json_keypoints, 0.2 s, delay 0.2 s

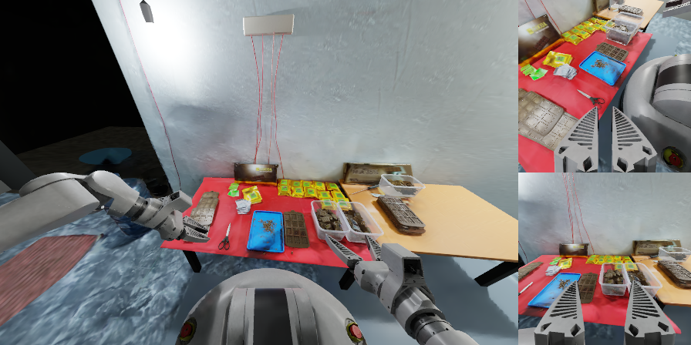R 333 -258 203, 92 0 -38, -1 -100 -2, 119. L 380 237 154, 23 -49 -84, -89 -45 1, 31. Base. Camera 39 25 657, 84 1 -55, 1 -100 -1
{"right": {"points": [221.9, -257.9, 249.0, 333.3, -188.4, 204.2, 332.4, -327.5, 202.1]}, "left": {"points": [351.9, 295.7, 255.3, 357.2, 226.0, 154.6, 402.3, 248.6, 154.0]}, "base": [0.0, 0.0, 0.000]}

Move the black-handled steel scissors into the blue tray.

{"right": {"points": [221.9, -257.9, 249.2, 333.3, -188.5, 204.5, 332.4, -327.4, 202.3]}, "left": {"points": [368.5, 289.4, 239.9, 351.6, 232.0, 132.8, 401.4, 245.2, 130.3]}, "base": [-0.1, 0.0, -0.001]}
